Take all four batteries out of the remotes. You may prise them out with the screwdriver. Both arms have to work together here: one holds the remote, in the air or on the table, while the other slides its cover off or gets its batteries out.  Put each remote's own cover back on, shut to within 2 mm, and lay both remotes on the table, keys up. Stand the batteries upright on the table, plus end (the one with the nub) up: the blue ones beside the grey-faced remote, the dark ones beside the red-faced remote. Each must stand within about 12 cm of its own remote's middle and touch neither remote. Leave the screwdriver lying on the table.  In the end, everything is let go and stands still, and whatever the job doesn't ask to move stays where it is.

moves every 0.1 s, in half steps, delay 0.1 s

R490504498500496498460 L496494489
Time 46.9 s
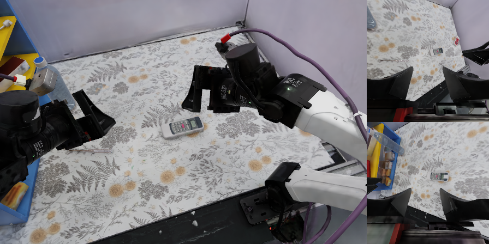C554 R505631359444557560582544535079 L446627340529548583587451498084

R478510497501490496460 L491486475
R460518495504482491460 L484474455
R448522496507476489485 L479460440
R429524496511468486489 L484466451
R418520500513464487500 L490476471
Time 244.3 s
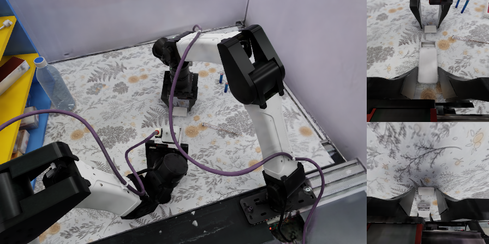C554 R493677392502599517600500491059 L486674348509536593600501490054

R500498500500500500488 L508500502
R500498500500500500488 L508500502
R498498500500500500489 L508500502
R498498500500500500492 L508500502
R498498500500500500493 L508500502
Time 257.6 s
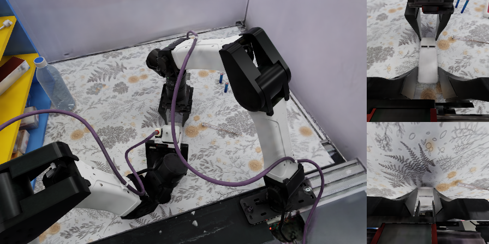C554 R490675374499600503599501488046 L486674348509536593599501490054

R502506500 L508500502
R502506500 L508500502
R502506500 L508498502
R502506500 L508500502
R502506500 L508500502
R502506500 L508500502
R502506500 L508498502
R502506500 L508500502
R502506500 L508500502
R502506500 L508500502
R500504500 L508500502
R502504500 L508498502
R502504498 L508500502
R502504500 L508498502
L508500502
L508500502
L508500502
R502502498500500500525 L508498502
R502502500500502500525 L508500502
R502500500502500500520 L508500502
R497486503 L508500502
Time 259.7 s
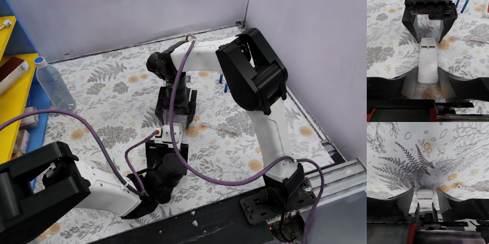C554 R490678373501600501599499488070 L486674348509536593599501490054

R495484503 L508500502
R497484503 L508500502
R499484504 L508500502
R499484504 L508500502
R497484505 L508500502
R497484503 L508500502
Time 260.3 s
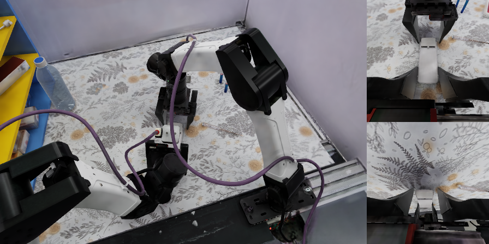C554 R490678373500600502599500488070 L486674348509536593599501490054

R497486503 L508500502
R497488503 L508500502
R500492502 L508500502
L508500502
L508500502
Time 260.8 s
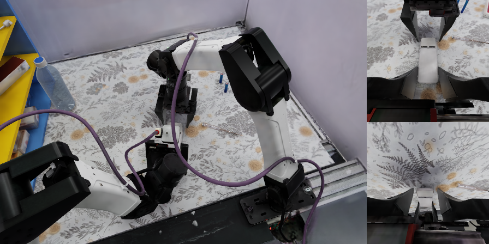C554 R490675374500600504599501488070 L486674348509536593599501490054

L508500502
L508500502
L508500502
L508500502
L508500502
R500500508496500499500 L508500502
R500498516494500501500 L508500502
R497498522492498500500 L508500502
R498504520492498500500 L508500502
R504516517488498499500 L508500502
R509522512484500498500 L508500502
R507518514484500498500 L508500502
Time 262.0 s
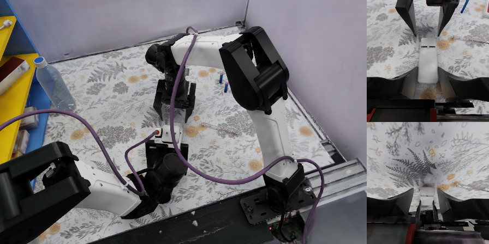C554 R490673377499600503599501490070 L486674348509536593599501490054

R502514519485498501500 L508500502
R501514513487498501500 L508500502
R501516504487498501494 L508500502
R504518499487500501494 L508500502
R502518498490500500488 L508500502
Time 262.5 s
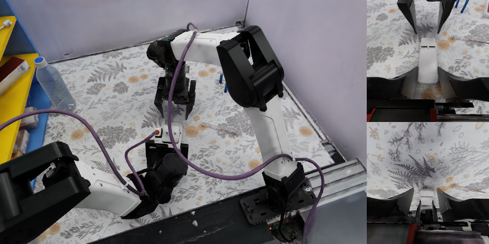C554 R490673379500600500600501490063 L486674348509536593599501490054

R502518500491500502488 L508500502
R502518502492500500488 L508500502
R502518502492502500488 L508500502
R500512502496502501488 L508500502
R498504500498500502488 L508500502
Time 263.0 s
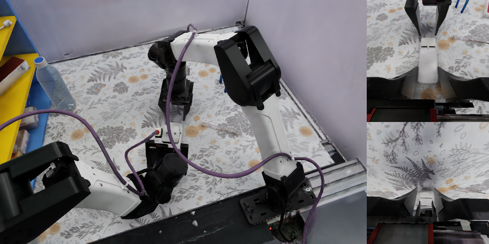C554 R490676380500600496599500490042 L486674348509536593599501490054

R498496500500500502488 L508500502
R498496500500500500488 L508500502
R498496500502500500490 L508500502
R500496500502500500495 L508500502
L508500502
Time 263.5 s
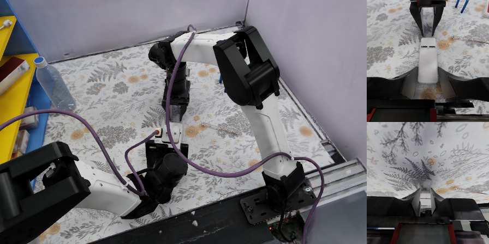C554 R490676379499600496599500490027 L486674348509536593599501490054

L508500502
L508500502
L508500502
L508500502
L508500502
L508500502
L508500502
L508500502
L508500502
L508500502
L508500502
L508500502
L508500502
L508498502
